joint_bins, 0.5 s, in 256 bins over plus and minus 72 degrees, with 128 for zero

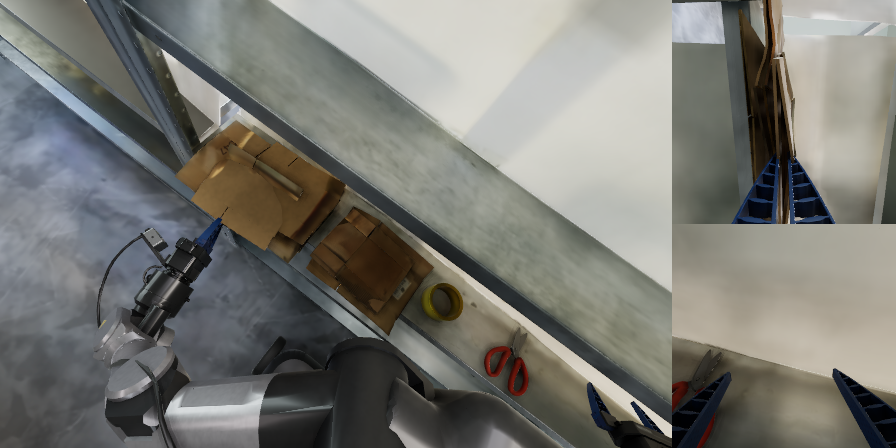R joints 19 -23 -34 -142 123 -72 70, 337 -327 124, 77 19 -60, 26 -97 2, 101. L joints 35 44 -2 -45 28 -79 -34, 113 606 50, 98 20 -3, 3 1 100, 8. Camera 8 333 735, 38 8 -92, 59 -79 18

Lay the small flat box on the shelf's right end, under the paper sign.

128 128 128 128 128 128 128 255 142 129 138 107 129 135 129 0
